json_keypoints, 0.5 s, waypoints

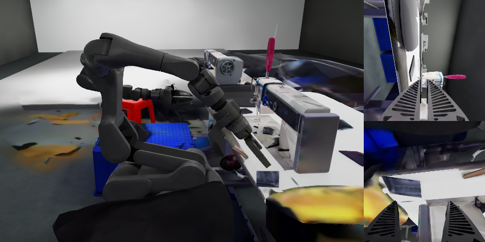R 697 -467 61, 65 6 -75, -8 100 1, 118. L 383 234 72, 99 -12 0, 0 0 100, 15. Camera 518 -1419 529, -11 93 -34, 99 11 0
{"right": {"points": [618.6, -473.7, 151.5, 702.3, -535.5, 60.3, 691.7, -398.2, 61.5]}, "left": {"points": [263.9, 247.9, 72.0, 383.1, 234.1, 89.7, 383.2, 234.0, 54.9]}}

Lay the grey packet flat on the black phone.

{"right": {"points": [627.0, -527.6, 132.1, 710.8, -589.6, 40.4, 697.2, -450.9, 40.2]}, "left": {"points": [263.6, 247.6, 71.8, 382.7, 233.9, 89.2, 382.8, 234.0, 55.1]}}
